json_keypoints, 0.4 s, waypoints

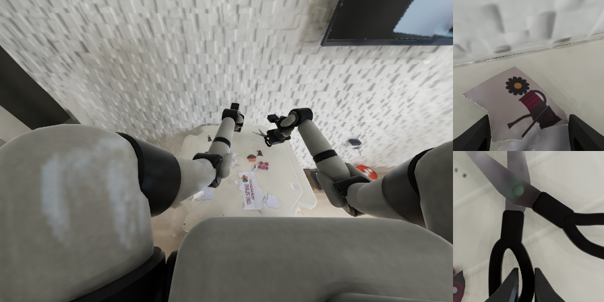R 598 -168 48, 43 13 -89, 29 -96 0, 10. L 723 29 52, 70 -9 -71, -18 -98 -4, 52. Base. Camera 64 63 534, 69 0 -72, 1 -100 0
{"right": {"points": [546.0, -183.7, 155.5, 593.1, -153.8, 48.1, 601.9, -183.0, 48.2]}, "left": {"points": [639.4, 40.6, 137.1, 716.9, -6.4, 50.5, 729.6, 64.9, 53.5]}, "base": [0.0, 0.0, 0.000]}

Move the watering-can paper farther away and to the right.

{"right": {"points": [545.9, -182.3, 150.2, 593.4, -154.1, 42.9, 600.7, -178.3, 42.8]}, "left": {"points": [639.7, 41.4, 131.4, 717.7, -3.9, 44.9, 729.7, 64.8, 48.0]}}
